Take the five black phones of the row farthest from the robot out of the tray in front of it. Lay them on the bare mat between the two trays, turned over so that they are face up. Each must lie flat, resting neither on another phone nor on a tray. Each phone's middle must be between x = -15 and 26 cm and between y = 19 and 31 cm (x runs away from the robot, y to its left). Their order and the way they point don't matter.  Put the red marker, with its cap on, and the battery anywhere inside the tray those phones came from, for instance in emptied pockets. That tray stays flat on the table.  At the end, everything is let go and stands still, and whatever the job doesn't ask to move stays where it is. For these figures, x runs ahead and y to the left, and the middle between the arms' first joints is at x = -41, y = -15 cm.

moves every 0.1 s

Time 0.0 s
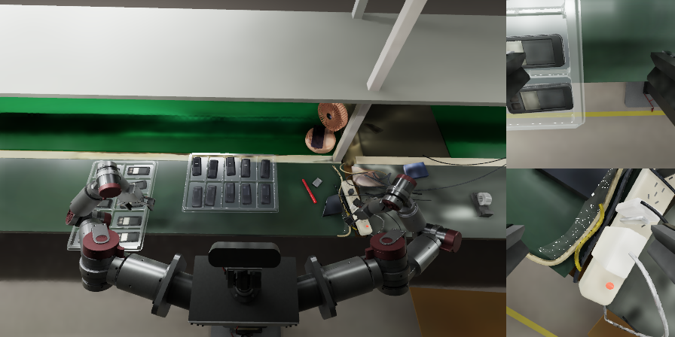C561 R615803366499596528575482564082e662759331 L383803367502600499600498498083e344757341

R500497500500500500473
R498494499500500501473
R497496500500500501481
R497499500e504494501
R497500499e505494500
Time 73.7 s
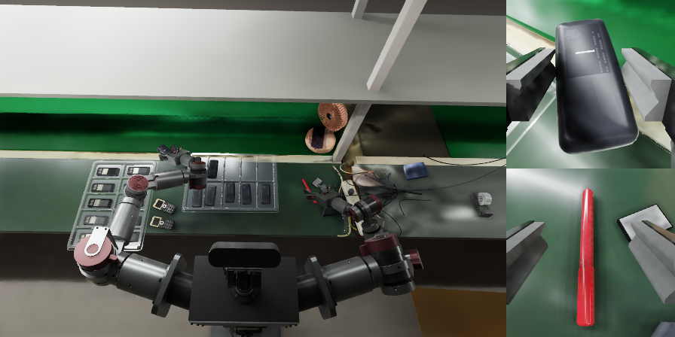C561 R576821404474572565593500538061e638790309 L393813449439557555578529556049e398742366

L500500500471527526500
L500499501469529528500
L500499501469530528500
L500498501469530528500
L500498501469530529500
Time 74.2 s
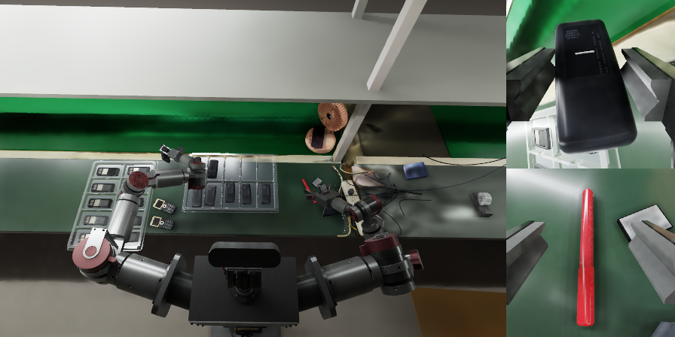C561 R576821404474572565593500538061e638790309 L393813449440558555555580477049e399737367

L500498501469530529500
L500499500469530529500
L500498500469530528500
L500498501469530528500
L500498501470529529500
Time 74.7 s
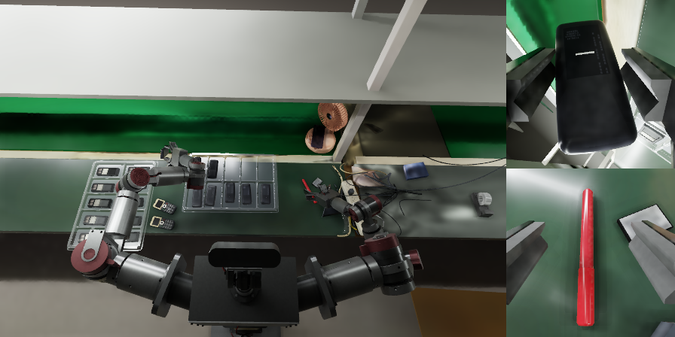C561 R576821404474572565593500538061e638790309 L393813450440558555480556420049e401732368

L500499501470529529500
L501499501469530529500
L501499501469530529500
L501505501483516515500
L501511500497503502500
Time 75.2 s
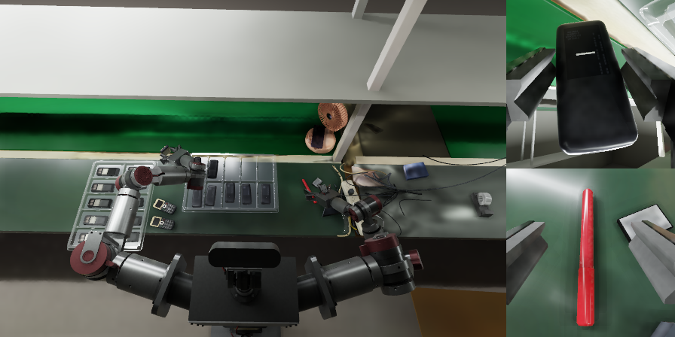C561 R576821404474572565593500538061e638790309 L394814450440558556432500427049e404729368

L500514499
L500515499
L500515500
L500509500
L503506497
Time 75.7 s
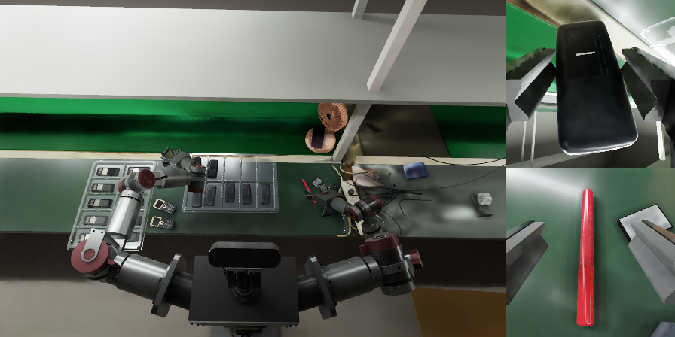C561 R576821404474572565593500538061e638790309 L394820450441558556431500427049e406734367

L506506494
L508507493
L508507492
L508508492
L507508492
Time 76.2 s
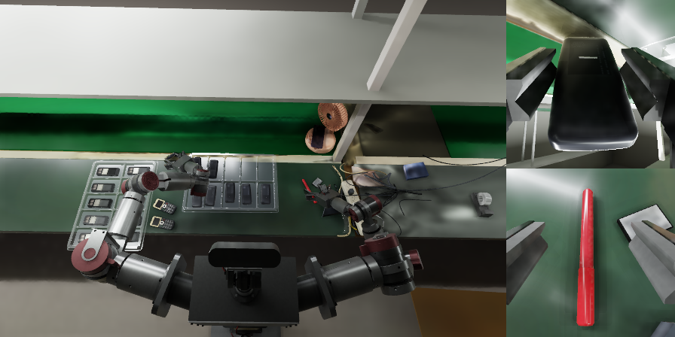C561 R576821404474572565593500538061e638790309 L397823447441558556431500427048e408735366

L507510492
L507511493
L504508495
L503508496
L503508496
